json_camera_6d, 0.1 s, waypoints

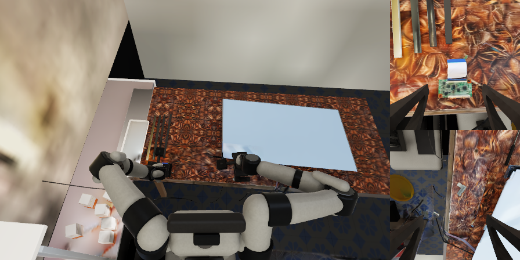R 204 194 1098, 0 51 86, -2 -86 51, 89. L -173 199 1234, 7 6 100, 99 10 -8, 74. Camera 1205, -1 -52 -86
{"right": {"position": [0.204, 0.194, 1.098], "rotation": [-1.000, 0.017, -0.016, -0.023, -0.862, 0.507], "gripper": 0.089}, "left": {"position": [-0.173, 0.199, 1.234], "rotation": [0.101, -0.993, 0.056, 0.992, 0.097, -0.079], "gripper": 0.074}}

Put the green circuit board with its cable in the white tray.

{"right": {"position": [0.204, 0.194, 1.098], "rotation": [-1.000, 0.017, -0.016, -0.023, -0.862, 0.507], "gripper": 0.089}, "left": {"position": [-0.175, 0.199, 1.235], "rotation": [0.091, -0.994, 0.067, 0.994, 0.086, -0.073], "gripper": 0.076}}
